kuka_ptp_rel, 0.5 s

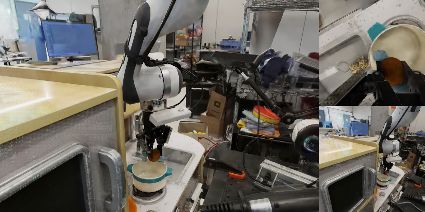R joints 11 50 -27 -109 38 147 -16, 561 -176 124, -4 2 -100, 43 90 0, 34. Camera 240 406 515, 44 -84 -31, -89 -46 0

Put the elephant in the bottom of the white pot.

PTP_REL {A1 1.40, A2 -0.27, A3 0.53, A4 -1.33, A5 0.68, A6 1.69, A7 -1.90}
GRIP(0.0)
